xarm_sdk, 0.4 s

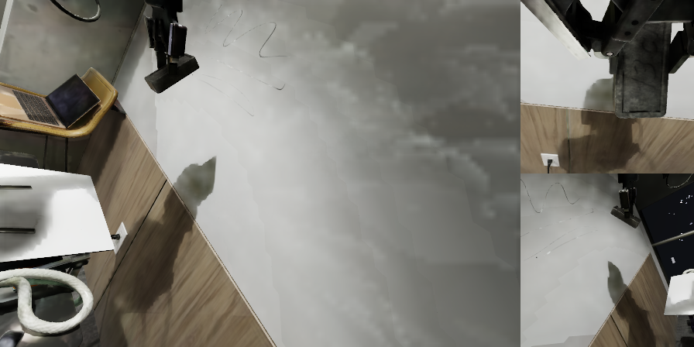R 435 65 468, 44 -11 -89, 2 -99 13, 50. Camera 170 -483 513, 83 50 -24, 55 -63 55
arm.set_servo_cartesian([434.6, 64.7, 468.5, 171.7, -25.7, 4.6])
arm.set_gripper_position(476)

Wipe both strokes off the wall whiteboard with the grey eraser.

arm.set_servo_cartesian([468.5, 74.5, 581.2, 163.5, -46.2, 12.2])
arm.set_gripper_position(88)
